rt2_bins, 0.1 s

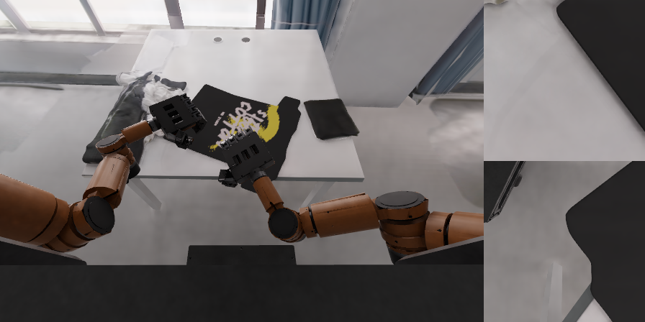R 495 9 133, 12 -8 -99, -97 19 -14, 80, tips -94 -67 155, -123 -149 153, -101 -171 152, -37 -90 42, -19 -109 35. L 663 203 107, 9 3 -100, 95 -29 8, 41, tips -95 76 147, -97 117 150, -73 135 149, -37 91 43, -18 109 35. Base. Head 0 58. Camera 100 -1 794, 53 0 -85, 0 -100 0

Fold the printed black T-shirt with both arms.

0 128 128 128 128 128 128 119 128 128 128 128 128 128 128 128 128 128 128 128 128 128 128 128 128 128 128 128 128 188 128 128 128 128 128 128 128 128 128 128 128 128 128 128 128 132 130 128 128 128
